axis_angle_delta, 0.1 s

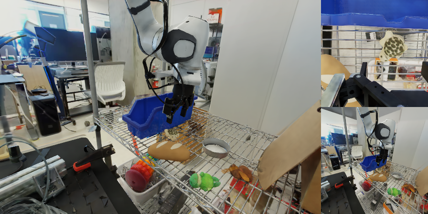R 622 164 93, -1 16 -99, 99 16 1, 82. Camera 226 -239 352, 58 74 -35, 80 -60 4

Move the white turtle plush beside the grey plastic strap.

position: 0.4 0.6 0.2; rotation: 0.30 -0.08 -0.95 3.2; gripper: 8.2
